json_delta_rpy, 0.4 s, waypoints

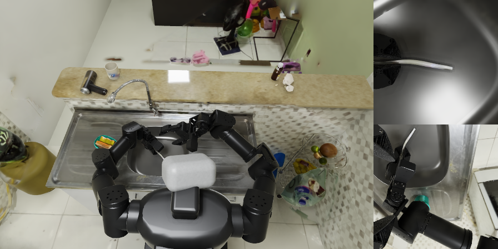R 432 124 324, 0 76 -65, 6 65 76, 92. L 518 206 14, 0 -22 -98, -76 63 -14, 9. Camera -172 -10 1349, 57 2 -82, 4 -100 0

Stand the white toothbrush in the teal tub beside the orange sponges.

{"right": {"position": {"x": 0.7, "y": 0.0, "z": 0.1}, "rotation": {"roll": -0.1, "pitch": 0.0, "yaw": -0.1}}, "left": {"position": {"x": -0.2, "y": 5.0, "z": 20.0}, "rotation": {"roll": 0.5, "pitch": 0.4, "yaw": 0.4}, "grip": 0.04}}
